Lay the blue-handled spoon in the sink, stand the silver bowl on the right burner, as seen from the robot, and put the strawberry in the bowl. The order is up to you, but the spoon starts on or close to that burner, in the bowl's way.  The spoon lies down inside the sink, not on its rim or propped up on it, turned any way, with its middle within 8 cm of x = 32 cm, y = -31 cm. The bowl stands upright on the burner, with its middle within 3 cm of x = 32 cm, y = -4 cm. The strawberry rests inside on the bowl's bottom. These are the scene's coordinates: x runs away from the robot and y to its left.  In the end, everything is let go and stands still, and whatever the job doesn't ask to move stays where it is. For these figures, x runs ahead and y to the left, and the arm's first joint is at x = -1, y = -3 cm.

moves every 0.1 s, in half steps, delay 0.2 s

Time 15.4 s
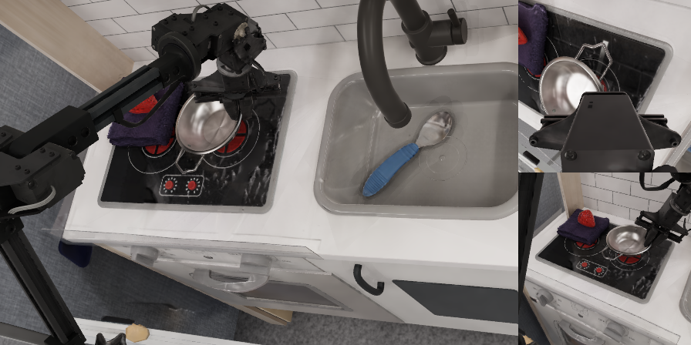C553 R405671361460592498409460489006

R502520499500498500523
R502510499502498501523
R502508501502498501518
R501508498
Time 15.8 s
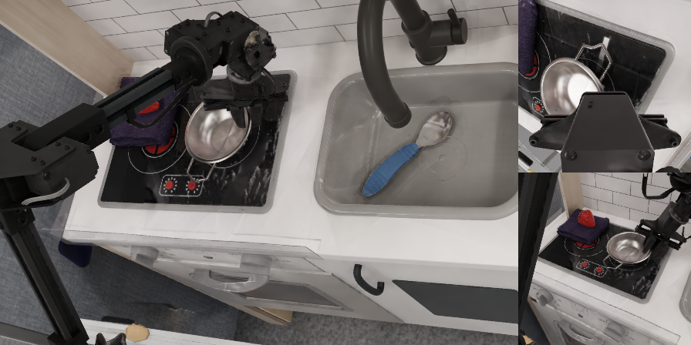C553 R406674361460592497409460489025

R502508499
R502508499
R500506500
R500504500
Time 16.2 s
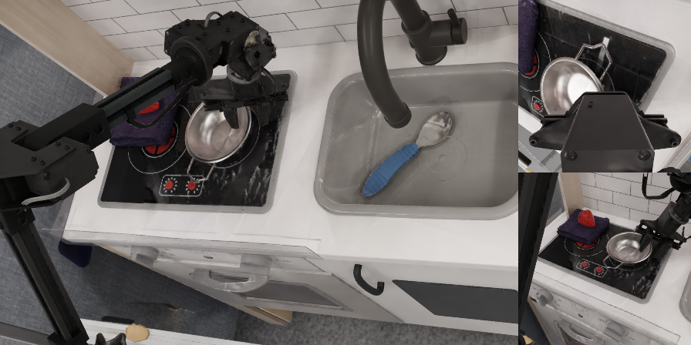C553 R406674361461592497409461487028

hold
hold
hold
hold
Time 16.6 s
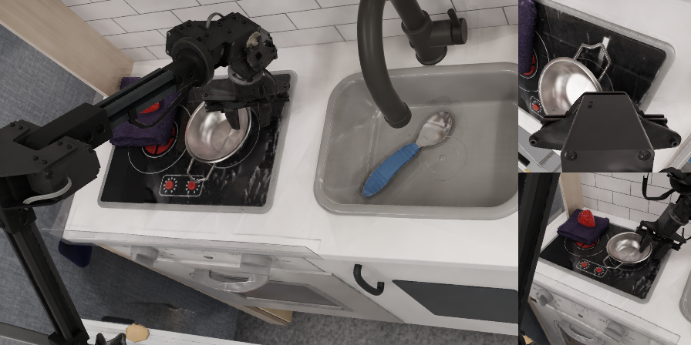C553 R406674361461592497409461487028

R510478501501500498500
R518454501502496499500
R515440506512486495500
R508440509517476490500
R467450520522470490528
R429468529522468488528
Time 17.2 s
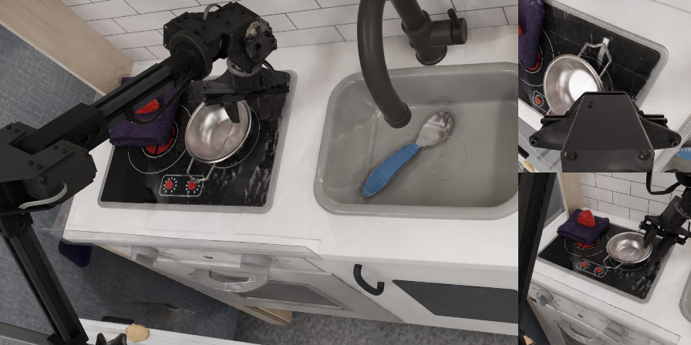C553 R408668362462593500410463478028

R396480536524462488518
R371488542526454489500
R369488543529454488500
R369488541529456488500
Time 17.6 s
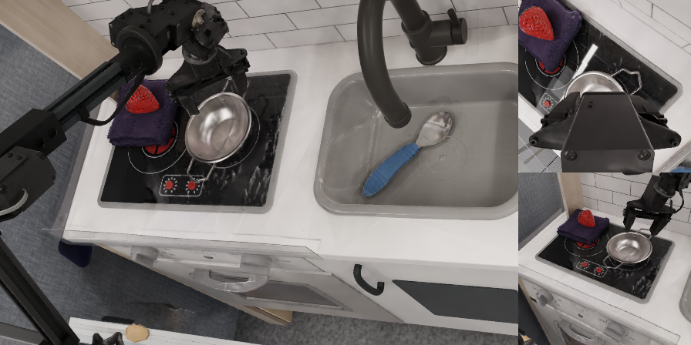C553 R394664368471595507415477453056

R374488538526456489500
R377490535524458490500
R405490526519468493500
R430492519514476494500
